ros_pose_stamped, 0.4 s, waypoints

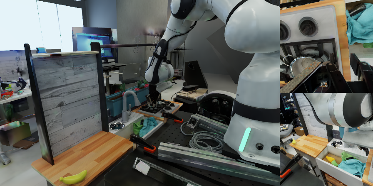R 580 -377 99, 13 -18 -97, 14 98 -17, 30. Camera 4 569 509, 57 -77 -29, -81 -59 0
pose: {position: {x: 0.5805, y: -0.3769, z: 0.0995}, orientation: {x: 0.064, y: 0.991, z: -0.088, w: 0.073}}
gripper: {position: 0.0297}

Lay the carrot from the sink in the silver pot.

pose: {position: {x: 0.5210, y: -0.3224, z: 0.1029}, orientation: {x: 0.224, y: 0.970, z: -0.069, w: 0.056}}
gripper: {position: 0.0305}
